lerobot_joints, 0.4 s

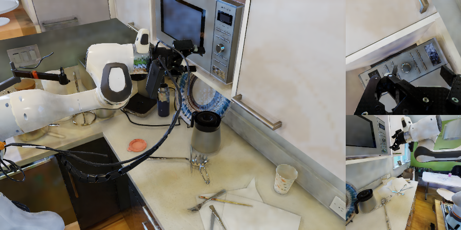R joints -48 -29 46 -107 -22 166 -21, 641 108 624, 96 -24 -14, -1 45 -89, 88. Camera 176 -581 1032, 37 70 -60, 88 -47 0
{"j1.pos": -48.1, "j2.pos": -28.7, "j3.pos": 46.1, "j4.pos": -107.3, "j5.pos": -22.5, "j6.pos": 165.9, "j7.pos": -21.4, "grip.pos": 100}

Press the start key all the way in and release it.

{"j1.pos": -45.5, "j2.pos": -29.6, "j3.pos": 43.9, "j4.pos": -109.5, "j5.pos": -19.8, "j6.pos": 166.2, "j7.pos": -24.4, "grip.pos": 100}
